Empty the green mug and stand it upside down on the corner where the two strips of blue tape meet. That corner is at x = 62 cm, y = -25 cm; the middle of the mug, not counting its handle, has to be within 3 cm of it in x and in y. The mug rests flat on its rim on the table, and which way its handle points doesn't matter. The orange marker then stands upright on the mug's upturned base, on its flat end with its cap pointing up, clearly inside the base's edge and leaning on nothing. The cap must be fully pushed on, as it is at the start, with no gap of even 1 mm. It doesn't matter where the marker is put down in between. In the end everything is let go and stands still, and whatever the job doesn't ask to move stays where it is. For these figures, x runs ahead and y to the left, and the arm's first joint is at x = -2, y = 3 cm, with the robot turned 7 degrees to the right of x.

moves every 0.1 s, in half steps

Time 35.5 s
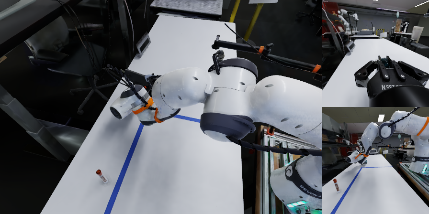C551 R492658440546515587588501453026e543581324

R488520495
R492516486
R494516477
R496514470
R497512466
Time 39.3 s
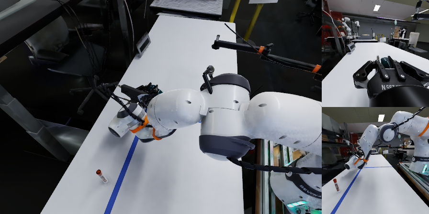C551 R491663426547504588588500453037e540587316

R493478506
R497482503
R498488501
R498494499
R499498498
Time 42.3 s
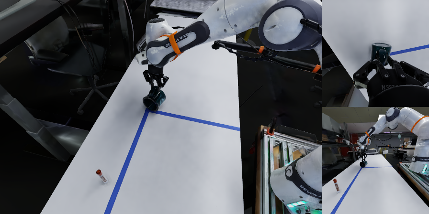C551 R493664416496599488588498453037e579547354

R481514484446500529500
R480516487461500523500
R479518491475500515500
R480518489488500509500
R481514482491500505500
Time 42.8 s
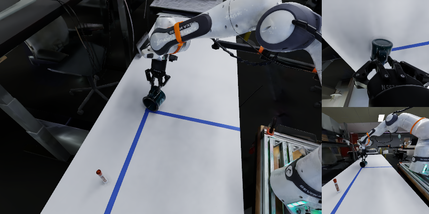C551 R492664416486595471588498453037e583554360

R485510481493500504500
R490510484495500503500
R493510489
R497510495
R499506498
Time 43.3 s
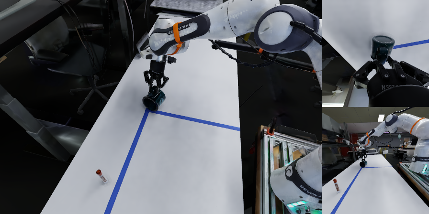C551 R490665414484593468588499453037e582555361

R502504501
R503502505
R503500505
R501500504
hold
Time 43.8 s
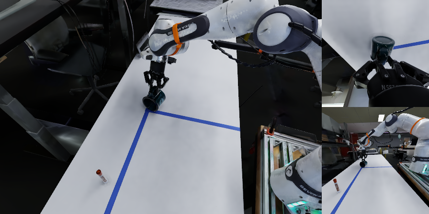C551 R490666414485594468588498453037e582555360

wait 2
R496498499500504500500
R493498498500510500500
R495498495500510500500
R497498497501508498500
R501500496501506498463
R503500495501506498463
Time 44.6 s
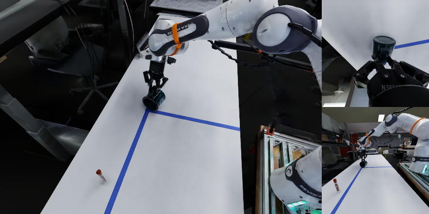C551 R489666414484594469587499451030e582555360

R503498495499504498466
R505500495499504498474
R505500495499502498474
R505500495499502498474
R505500495
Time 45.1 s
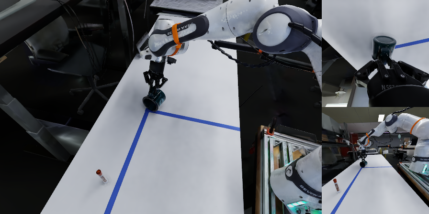C551 R489666414483594469586499449026e582555360

R505500495
R503498497
hold
R502486501507498496490
R503472503512498492490
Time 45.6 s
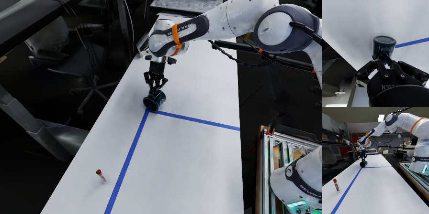C551 R490666414484594469586498449026e581554359

R494466510524496487490
R486460518533494483490
R479462522533494485490
R477466523529494486490
R480472524526494489490
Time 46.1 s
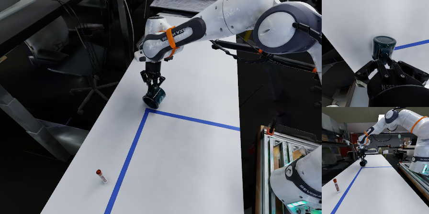C551 R488662414493598483587498451026e577550355

R483478528524496489490
R485482529521496492490
R488482526515498494490
R490482523510498497490
R489480522508498498490
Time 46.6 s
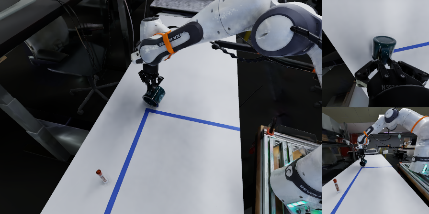C551 R487662415497599490588497452026e575550352

R489480522506498500490
R489480522506498500490
R488482516
R492488508
R494496502
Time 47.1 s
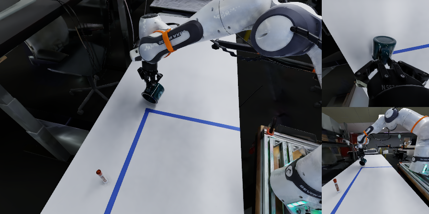C551 R485660418497600493588500453026e575550352

hold
R503504497
R503504497
R504504499
hold
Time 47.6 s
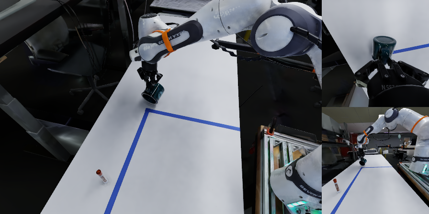C551 R486660418498600493588499453026e575550352

hold
hold
hold
hold
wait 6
R498510501509500495490
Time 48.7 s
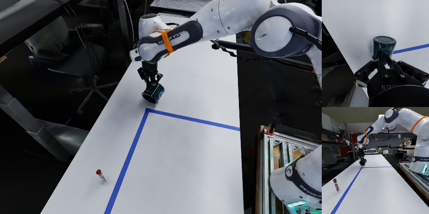C551 R486660418498600493588499453026e574550352

R501520502520500490490
R498524499518500491490
R495524495515500494490
R495522495512500497490
R498518501510500499490
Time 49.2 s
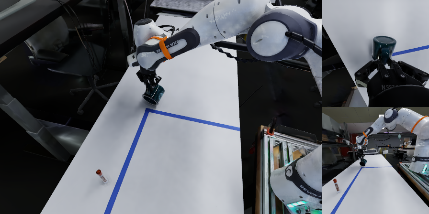C551 R485663417503600499588497453026e572551351

R501512504508500500490
R501508504506500500490
R495506489519500495490
R488506478532500487490
R489506476528500490490
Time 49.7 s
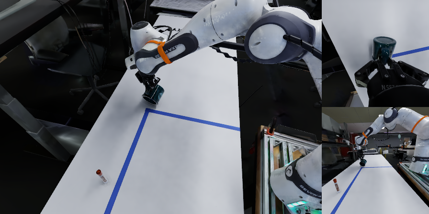C551 R484664417507600507588497452026e570551349

R489508466530500490490
R496508468528500490490
R502506470528500488490
R506506478521498492490
R509506481519498493490
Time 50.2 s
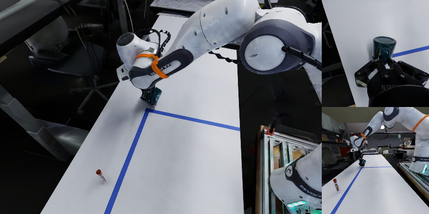C551 R480664412514597522588497452026e564550342

R510504483517500495490
R510504483519500495490
R509504481519500493490
R507504479519498493490
R510502485515498496490
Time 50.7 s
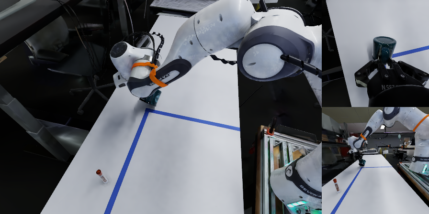C551 R479665410519593531588498452026e561550338

R511500489510498497490
R513498494
R514498496
R514498496
R514498496
R514498496
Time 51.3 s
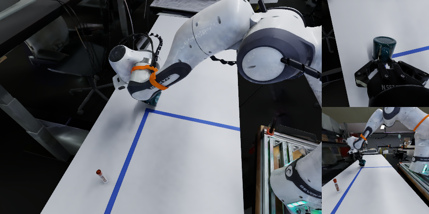C551 R479665409519592533588499452026e560549336

R511498495
R507498496
R503498497
hold
hold
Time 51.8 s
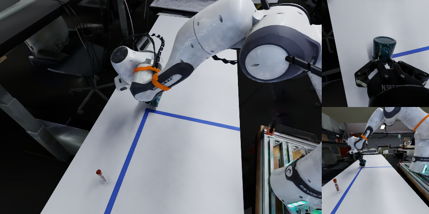C551 R481666408519592534588499453026e560548335

R496498501
R496498501
R496498501
R496498501
R497498503
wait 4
R490506484514500492490
R481512468527500486490
R474524451538500479490
R473536439543502474490
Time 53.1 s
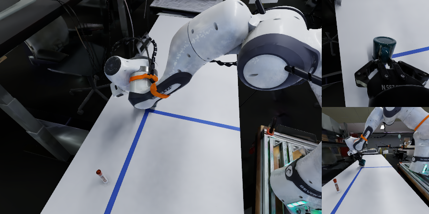C551 R478666404523586546588501453026e556549330

R476548442545502473490
R476552457547504473490
R478556471548504472490
R478558481547504473490
R483550492534502480490
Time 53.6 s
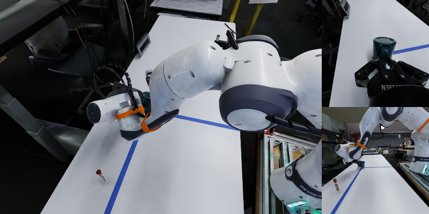C551 R474672394535566567588501453026e546561317

R486554495530502481490
R489554499529502484490
R493556498527504484490
R495554497523504485490
R497552497518504489490
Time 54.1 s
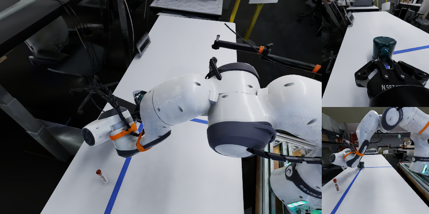C551 R472676392540551576588501453026e540574311

R499550498514502490490
R502550499510502491490
R504548499508502492490
R504548499507502494490
R506550498507502494490
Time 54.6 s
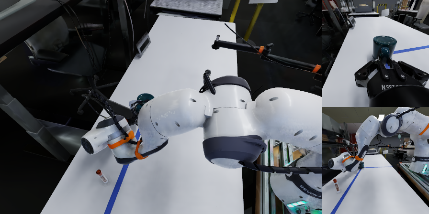C551 R470679391541545580589502454026e539582309

R508548498505504495490
R510544497503504495490
R512540499
R512538499
R514534498
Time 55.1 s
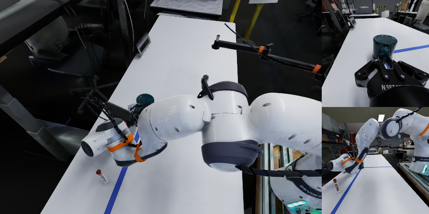C551 R470681391541543581589502454026e539587309

R514534498
R514530498
R514526498
R510518499
R508514498
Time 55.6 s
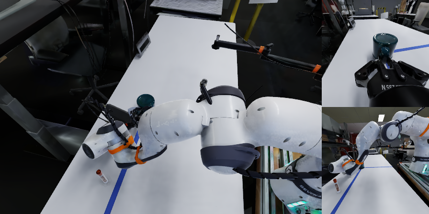C551 R471683391542541581588502453026e539590309

R508514498
R508514498
R508514498
R508514498
R507514496
R507514496
R507514496
R505514497
R505514497
R505508497494502500520
R507504496496500499520
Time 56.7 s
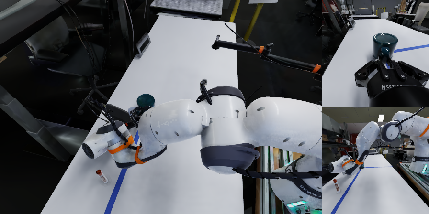C551 R471683391543541580588501452029e539589309

R501478487490498501520
R490448478486492502512
R476412457478486504500
R471384439472482505500
R471362417467476507500
